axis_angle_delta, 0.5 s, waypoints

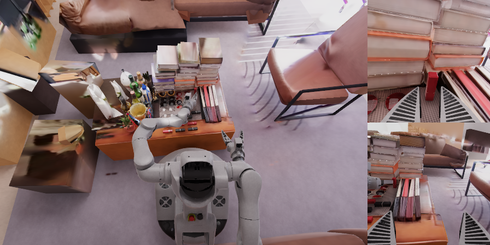R 342 -277 203, 93 -4 -36, -3 -100 4, 119. L 759 -40 69, 88 -28 -39, -24 -96 14, 34. Camera -192 44 1383, 46 0 -89, -2 -100 -1

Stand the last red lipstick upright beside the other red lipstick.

right gripper: 11.8
left position: -4.8 3.2 2.0; rotation: -0.64 0.53 0.56 37.7; gripper: 3.6
